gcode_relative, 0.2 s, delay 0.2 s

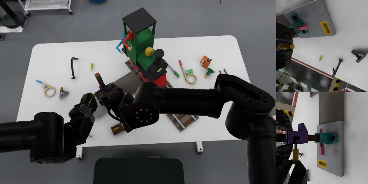R 476 146 147, 58 40 -71, -57 82 0, 28. L 441 195 135, 79 -4 -61, 58 39 72, 13. Camera 161 -12 856, 39 1 -92, 0 -100 -1

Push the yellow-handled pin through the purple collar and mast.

T1 G91 G1 X0.3 Y-0.3 Z-0.1 A0.0 B0.0 C0.0 S0.0
T2 G91 G1 X3.1 Y-3.5 Z-0.8 A-0.2 B-0.6 C0.1 S0.0
